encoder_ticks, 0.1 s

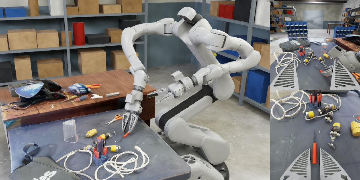R joints 37 -12 -125 -101 117 -6 -40, 477 167 29, 42 40 -82, 69 -72 0, 29. L joints 127 -2 -8 -164 -6 16 -7, 349 247 232, 94 -3 -33, -3 -100 1, 119. Camera 989 1682 864, -33 -88 -34, -94 35 0
2470,1915,627,894,3384,1975,1590,29,3492,2020,1952,185,1977,2232,1972,119

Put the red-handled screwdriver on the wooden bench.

2462,1925,625,913,3382,1971,1597,29,3492,2020,1952,185,1977,2232,1972,119
